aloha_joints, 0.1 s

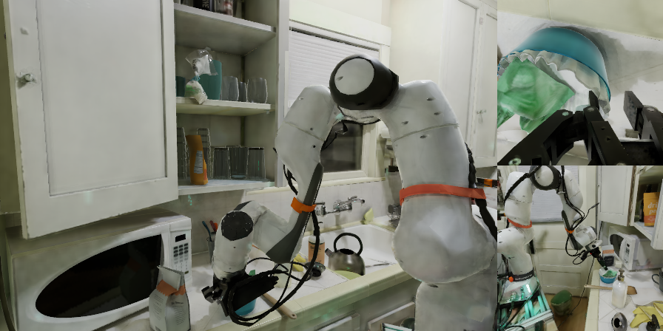R joints -40 19 32 -138 -97 149 110, 523 -103 60, 36 -45 -82, 56 80 -20, 31. Camera 154 563 519, 39 -91 -9, -92 -40 0
[-0.689, 0.330, 0.554, -2.410, -1.696, 2.592, 1.914, 0.35]

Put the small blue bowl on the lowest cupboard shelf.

[-0.683, 0.364, 0.542, -2.390, -1.726, 2.562, 1.930, 0.36]
